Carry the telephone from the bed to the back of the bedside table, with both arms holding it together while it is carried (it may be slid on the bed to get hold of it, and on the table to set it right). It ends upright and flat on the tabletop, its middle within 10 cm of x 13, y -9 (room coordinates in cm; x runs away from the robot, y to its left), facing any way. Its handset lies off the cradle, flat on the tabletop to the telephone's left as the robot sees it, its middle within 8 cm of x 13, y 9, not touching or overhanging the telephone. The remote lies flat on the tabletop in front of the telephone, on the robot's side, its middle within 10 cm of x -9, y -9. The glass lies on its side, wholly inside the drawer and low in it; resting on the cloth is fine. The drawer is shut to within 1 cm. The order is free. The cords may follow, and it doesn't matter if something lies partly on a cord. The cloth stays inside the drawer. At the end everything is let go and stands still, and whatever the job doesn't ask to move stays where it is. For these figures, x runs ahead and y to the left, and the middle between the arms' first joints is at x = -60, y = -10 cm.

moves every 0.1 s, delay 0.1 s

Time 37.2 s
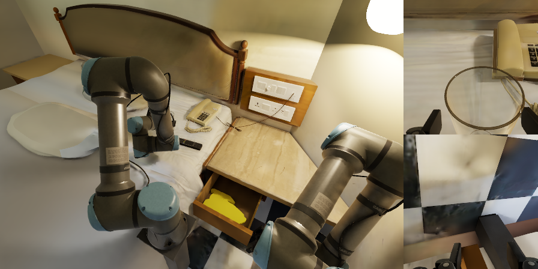C542 R558762334436577492472467410054 L453683482538550578590500456088

L501501502500500500460
L501501501500500500460
L500500501500500500460
L500499501501500500460
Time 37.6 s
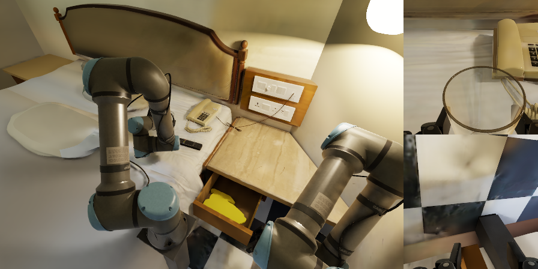C542 R558762334436577492472467410054 L453684483538550578590500456063

L500499501500500500460
L500498501500500500460
L500496500500500500460
L500492500
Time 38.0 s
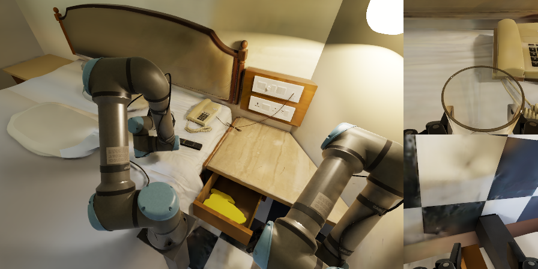C542 R558762334436577492472467410054 L453684483538551577590500456063

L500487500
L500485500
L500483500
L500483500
